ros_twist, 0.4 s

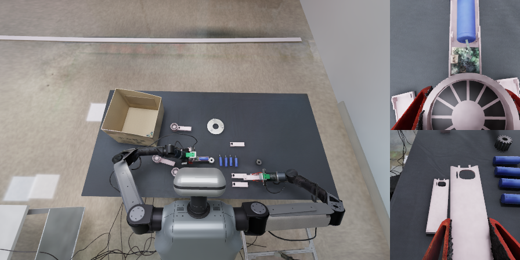R 211 -388 98, 4 84 -55, 100 0 7, 32. L 346 35 83, 0 -56 -83, -100 1 -1, 58. Camera 73 28 1246, 39 -2 -92, -1 -100 2

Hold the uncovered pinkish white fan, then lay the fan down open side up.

right_twist: {linear: {x: -0.083, y: -0.178, z: -0.108}, angular: {x: -0.01, y: 0.09, z: -0.02}}
right_gripper: {position: 0.000}
left_twist: {linear: {x: 0.000, y: 0.000, z: 0.000}, angular: {x: 0.00, y: 0.00, z: 0.00}}
left_gripper: {position: 0.017}
